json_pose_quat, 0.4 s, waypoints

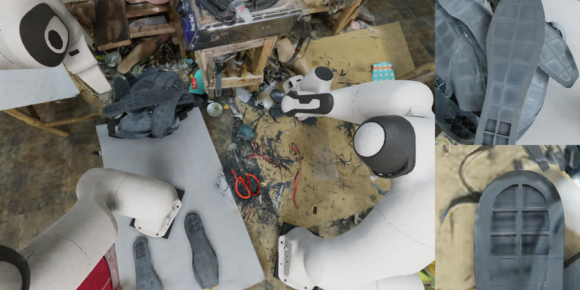R 623 -139 85, 9 8 -99, 78 62 12, 77. L 294 523 445, 0 0 -100, -62 -79 0, 77. Camera 41 66 922, 30 10 -95, 30 -95 0
{"right": {"position": [0.623, -0.139, 0.085], "rotation": [0.025, 0.434, 0.899, 0.057], "gripper": 0.077}, "left": {"position": [0.294, 0.523, 0.445], "rotation": [0.001, 0.945, -0.327, -0.002], "gripper": 0.077}}

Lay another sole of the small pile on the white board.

{"right": {"position": [0.637, -0.143, 0.078], "rotation": [0.025, 0.432, 0.900, 0.057], "gripper": 0.078}, "left": {"rotation": [0.001, 0.945, -0.326, -0.002], "gripper": 0.078}}
